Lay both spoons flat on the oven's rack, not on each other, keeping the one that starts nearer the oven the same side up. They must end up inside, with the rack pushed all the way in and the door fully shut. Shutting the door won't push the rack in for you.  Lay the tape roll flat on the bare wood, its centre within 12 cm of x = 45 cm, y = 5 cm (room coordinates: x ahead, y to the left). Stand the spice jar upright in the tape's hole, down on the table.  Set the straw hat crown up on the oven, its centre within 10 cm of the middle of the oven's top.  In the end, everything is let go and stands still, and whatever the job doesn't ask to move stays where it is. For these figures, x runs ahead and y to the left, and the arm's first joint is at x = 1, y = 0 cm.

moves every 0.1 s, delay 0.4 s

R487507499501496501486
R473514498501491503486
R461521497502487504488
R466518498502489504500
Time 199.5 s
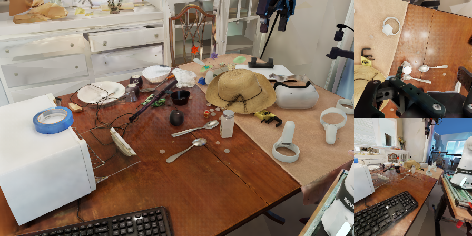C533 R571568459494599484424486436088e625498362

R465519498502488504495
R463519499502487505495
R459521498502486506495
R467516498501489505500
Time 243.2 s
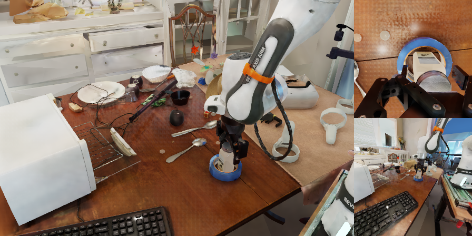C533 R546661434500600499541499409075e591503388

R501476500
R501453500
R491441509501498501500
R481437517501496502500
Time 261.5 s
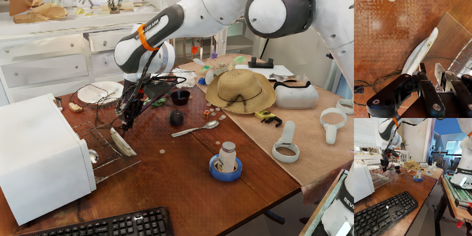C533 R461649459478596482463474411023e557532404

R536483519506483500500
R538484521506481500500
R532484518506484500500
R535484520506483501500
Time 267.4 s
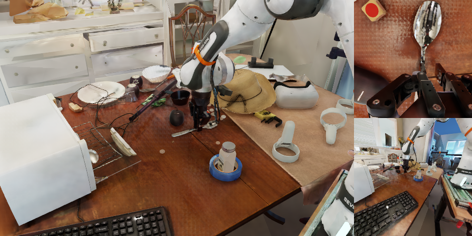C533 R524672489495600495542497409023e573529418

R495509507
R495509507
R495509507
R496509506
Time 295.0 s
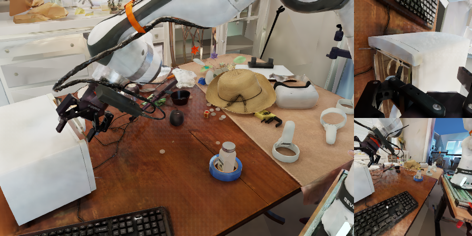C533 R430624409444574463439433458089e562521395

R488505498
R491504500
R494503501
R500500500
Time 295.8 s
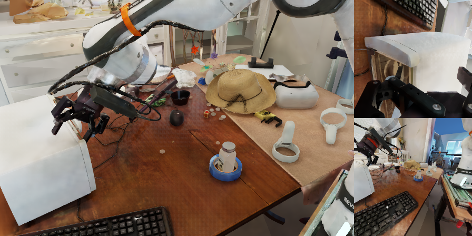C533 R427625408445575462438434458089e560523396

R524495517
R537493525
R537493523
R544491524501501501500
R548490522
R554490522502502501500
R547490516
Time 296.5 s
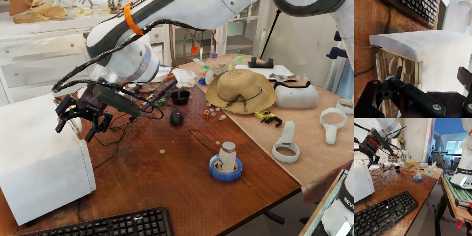C533 R429625411445575462438434459089e561523397

R549492518502503501492
R551495519502505502492
R555498522503506502494
R548498518503505502500
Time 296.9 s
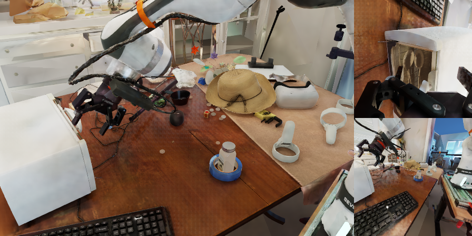C533 R437625419445575463437434460089e565520398

R549499520504506501495
R550499521505507502495
R553500524506508502495
R546499519505507502500
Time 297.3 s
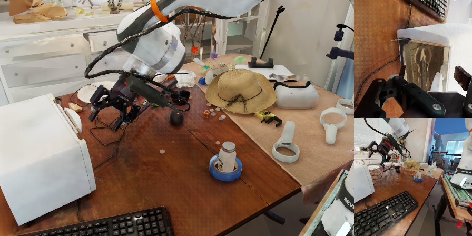C533 R447625425443574466436433463081e571516398

R548499520505507501494
R550500521505507501494
R554501524506508501495
R547500519505507501500
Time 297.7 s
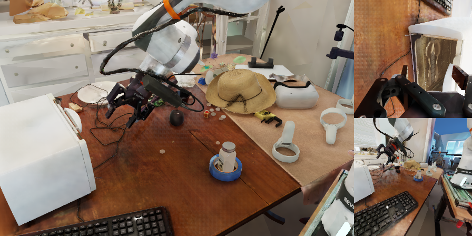C533 R458626433439574472434433466075e576512397

R548500519505507501495
R550500520505507501495
R554501524506508502500
R547500519505507501500
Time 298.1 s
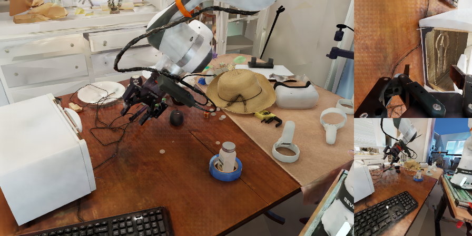C533 R466628438437574477432433469069e580510396

R548500519505507501494
R549500520506507501494
R553501522506508501495
R546500517505507501500
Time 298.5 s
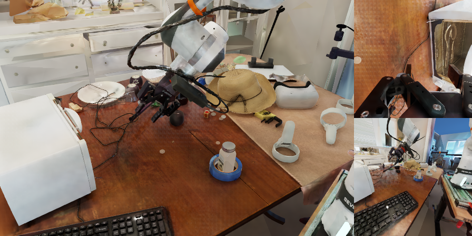C533 R478629446435574483431433473064e584508395

R547500518505507501495
R548500519506507501495
R553501521506508500500
R546500516505507500500
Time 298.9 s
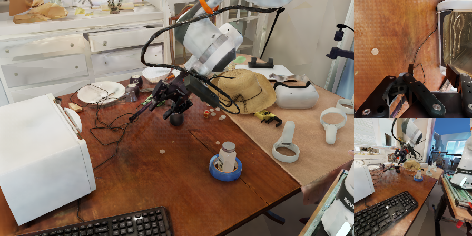C533 R486630452433574489430433476058e586506395

R547501517505507500494
R548501517505508501494
R552502520506509501500
R545500515505507500500
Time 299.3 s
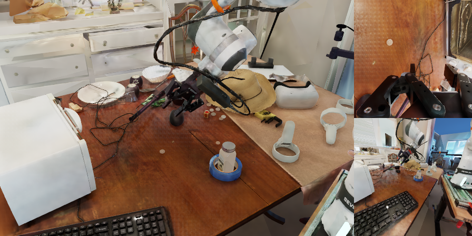C533 R496632459432573495429433480053e589506395

R546500516505507500495
R547500516505507500495
R551501519505508501500
R544500513505506501500
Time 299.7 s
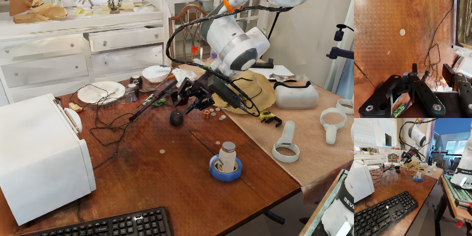C533 R507634467431573503428432484047e592505396

R545500514505507501494
R545500514505507501494
R549501517505508501500
R541500512504506501500
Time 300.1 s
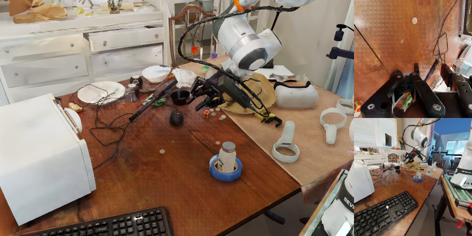C533 R517635474432572509427433488042e594505397

R542500512504506501500
R543501514504507502500
R547503517504508502500
R540503512504506501500
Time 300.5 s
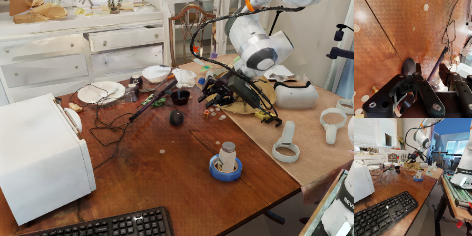C533 R527637481432572517427433491035e596505398

R541505513504506501500
R542506514504507501500
R546507518504508501500
R539506514503506501500
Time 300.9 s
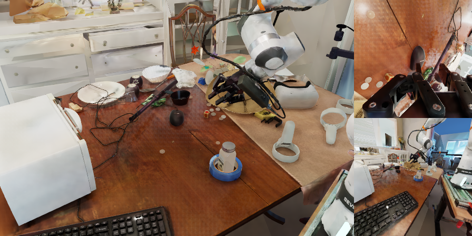C533 R537637487433570523427432495035e598505399

R540506516504507501500
R540506519504507501500
R544507523505508501500
R536506518504507501500
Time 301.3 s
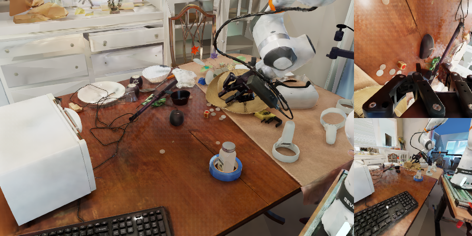C533 R548638493434569529427431499035e600505401

R538507519504507501500
R539507520504507500500
R544508524505508500500
R537506519504507500500
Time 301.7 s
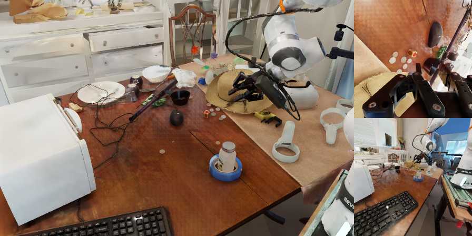C533 R558640499435568535428430502035e602506404

R539508518504508501500
R540510518504509501500
R545512520505510501500
R538511515505508500500
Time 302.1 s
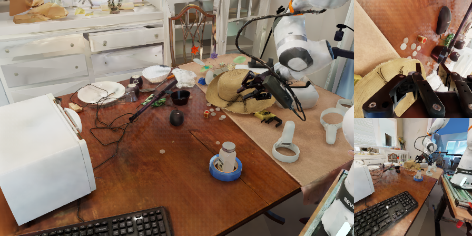C533 R566641505437567539429430506035e603508407

R540514514505510500500
R541516513505511501500
R543517513505512501500
R547521512506514501500
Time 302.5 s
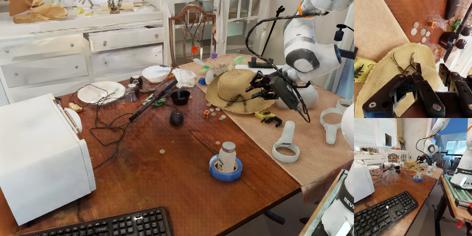C533 R577643512440565547431429510035e604510411

R549524510506515500500
R546524508506514500500
R536519504505511500500
R531516503504509499500
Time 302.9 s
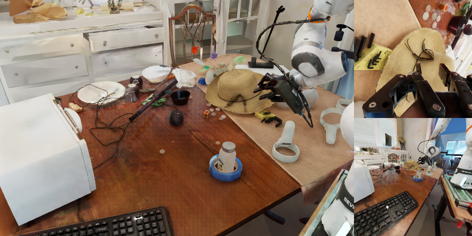C533 R586647516444563554433427514035e606513415

R528513502504509499500
R526512501504508499500
R524511499503508499500
R523510498503507499500
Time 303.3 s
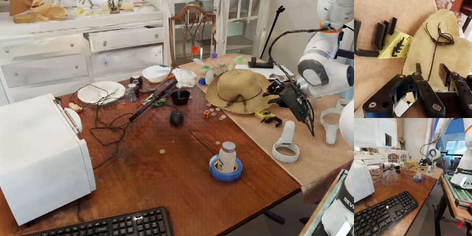C533 R597653519450559563437425520035e607517420

R521508498503506499500
R520507498503505498500
R519506497503505498500
R519506497502505498500
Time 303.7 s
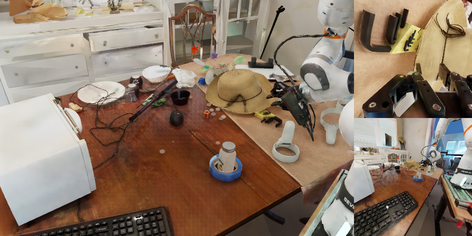C533 R602657521454557568439424523035e608519423

R518506497502505498500
R515504496502504498500
R513503496502503498500
R512502495502503498500
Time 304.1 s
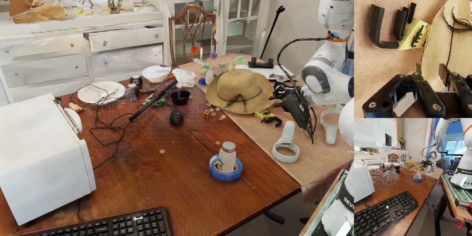C533 R605659522457556571440423524035e608521425

R511501495502503498500
R511501495502503498500
R511501494501502498500
R509501493
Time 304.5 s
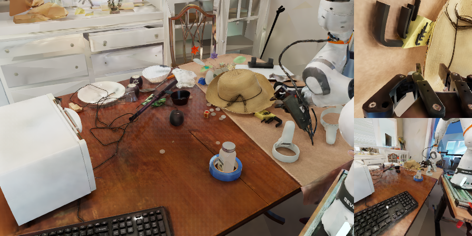C533 R607660522458556572441423525035e608522426

R506500493
R501499495
R497498496
R496496498
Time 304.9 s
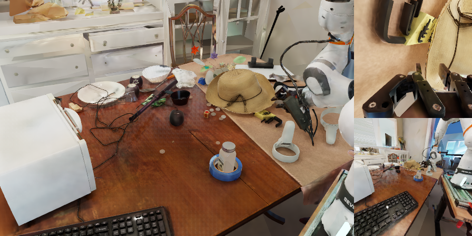C533 R609660522460555573441424525035e609522426

R497496499
R499495499
R500496499
R501497499
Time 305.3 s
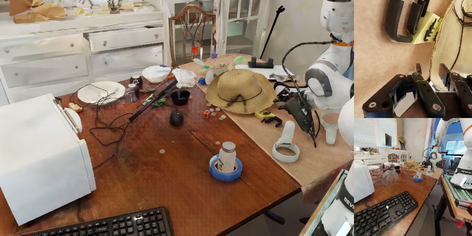C533 R610661521461556573440424526035e610522426

hold
hold
hold
hold
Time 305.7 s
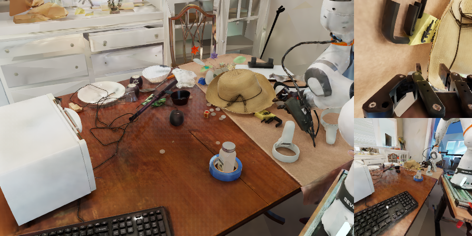C533 R609660521460555573440424525035e610521425

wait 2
R495504506
R492507510499501500500
R489508513
R490511516
R492513516
R494515516
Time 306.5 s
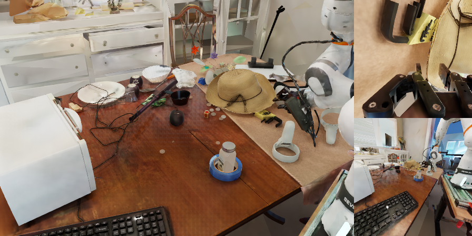C533 R609660521460555573441424525035e610521425

R496517515
R497515513
R497515513
R496515513
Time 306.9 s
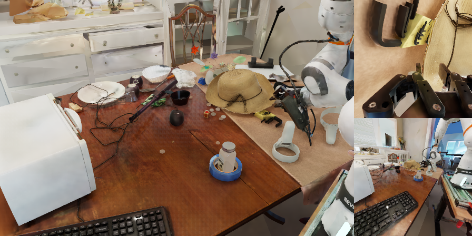C533 R606660523460555574441423525035e609522426

R496514512
R497512510
R498511509
R499510508498502500465
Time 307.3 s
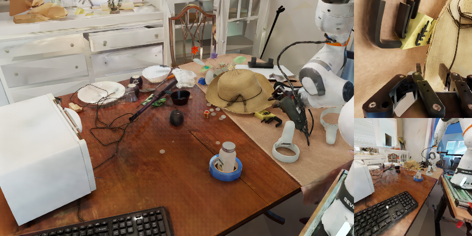C533 R605661525460555574441423525035e608523427

R499509507498502500465
R499509506498502500468
R498509505498501500478
R499507504499501501488
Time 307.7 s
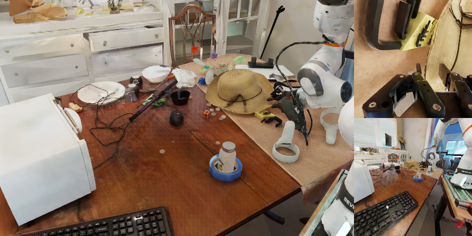C533 R605662526460555574441423525035e608524428

R500504503500500500495
R501503501500500500495
R501503500500500500495
R501503500
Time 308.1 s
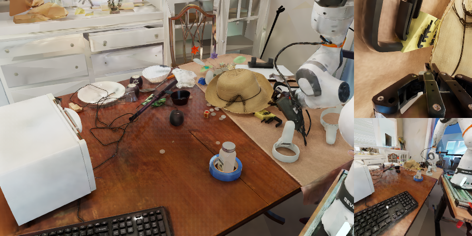C533 R605664527461555573441424526006e607526429

R501503500
R501503500
R501503500
R501503500
